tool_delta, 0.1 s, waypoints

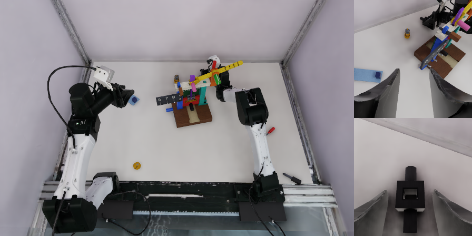R 148 965 826, -41 25 88, 91 -1 42, 60. L -196 670 506, 56 14 81, 83 -12 -55, 37. Camera 990, -1 87 49, 100 1 0

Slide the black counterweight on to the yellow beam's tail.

R498501500499499500500 L500500500500500501499
